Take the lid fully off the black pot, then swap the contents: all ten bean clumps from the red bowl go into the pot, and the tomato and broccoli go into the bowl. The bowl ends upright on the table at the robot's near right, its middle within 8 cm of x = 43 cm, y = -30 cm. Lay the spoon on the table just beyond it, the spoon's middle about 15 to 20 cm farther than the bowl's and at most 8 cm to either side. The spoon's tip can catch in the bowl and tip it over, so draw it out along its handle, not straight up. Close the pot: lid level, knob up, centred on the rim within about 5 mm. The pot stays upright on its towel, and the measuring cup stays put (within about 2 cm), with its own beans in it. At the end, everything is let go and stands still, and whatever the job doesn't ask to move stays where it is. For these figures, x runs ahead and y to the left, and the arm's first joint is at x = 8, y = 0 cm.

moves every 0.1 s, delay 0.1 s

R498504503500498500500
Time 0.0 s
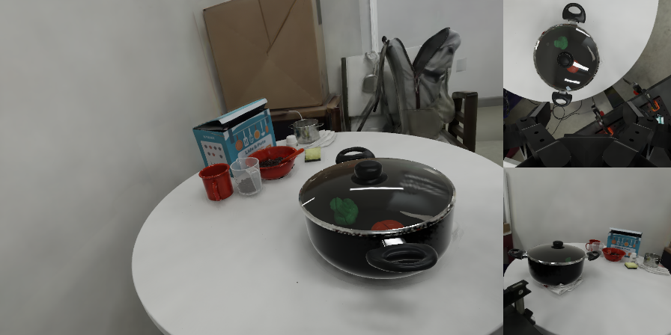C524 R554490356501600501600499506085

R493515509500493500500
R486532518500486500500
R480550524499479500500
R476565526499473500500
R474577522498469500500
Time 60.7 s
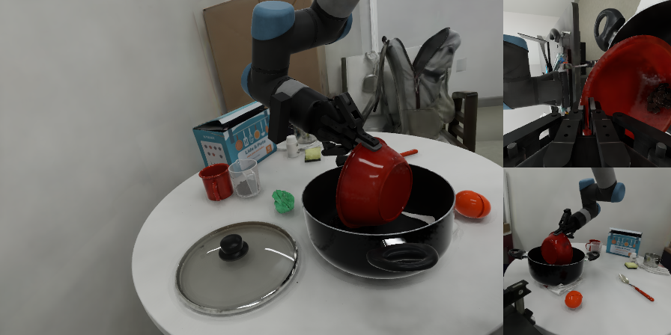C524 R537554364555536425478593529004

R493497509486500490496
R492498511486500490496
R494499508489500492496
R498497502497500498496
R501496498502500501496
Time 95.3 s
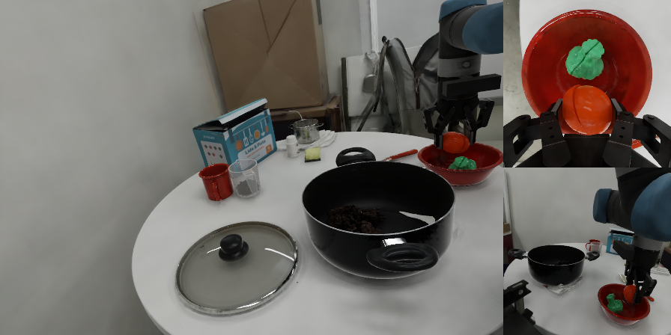C524 R603588417500600500403500523051

R500513498
R500514499
R500518499
R500518499
R500511499
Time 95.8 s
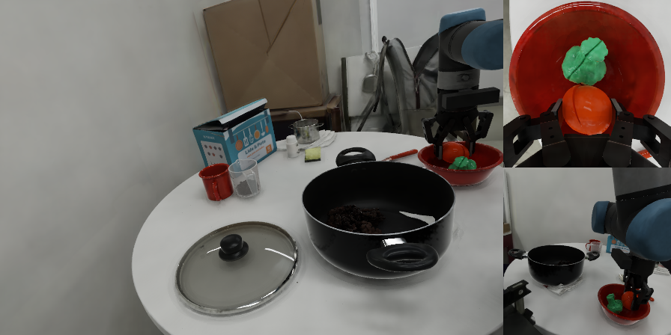C524 R603593417500600500403500523051

R500507500
R500505500
R500504500500500500514
R500502500500500500513
R500501501500500500513
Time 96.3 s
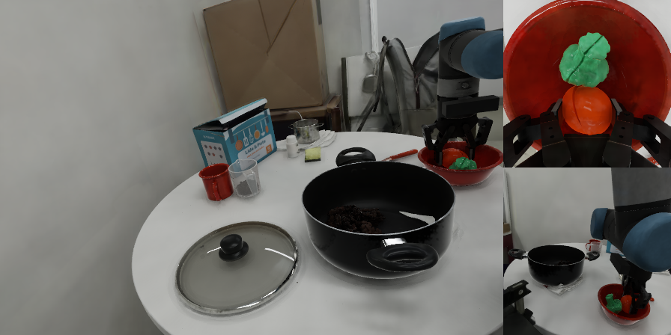C524 R603596416500600500403500523052

R500501501500500500510
R501494501
R500488500
R500483500
R500483500
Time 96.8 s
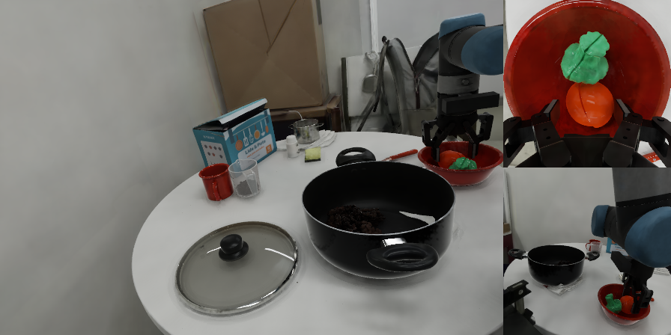C524 R604594417500600500403500523064

R500483499
R500483499
R500483499
R500482499
R500487499
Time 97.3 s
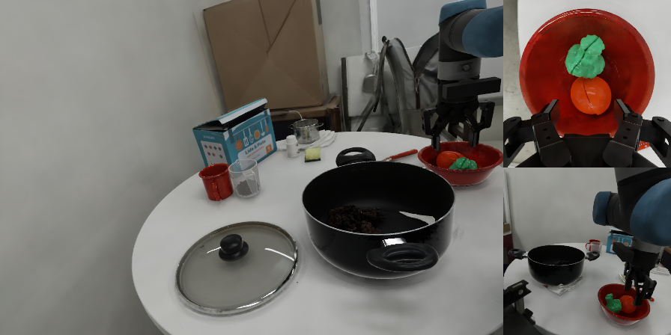C524 R603586417500600500403500523064

R500493499
hold
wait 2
R489494498500498500500
R461480495500491500500
R425463486500483500500
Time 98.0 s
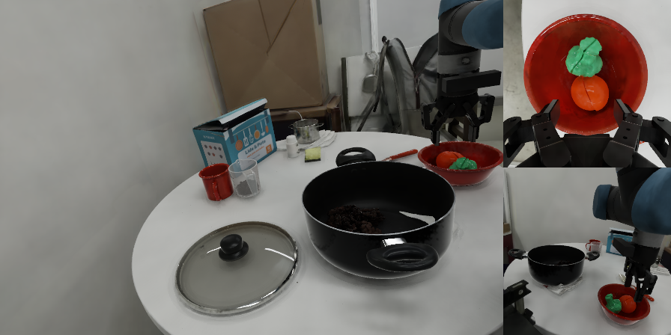C524 R601583416500600500402500521064

R399450473500476500500
R393446461500475500500
R408452457501477500500
R438466467501484500500
R472484484501492500500
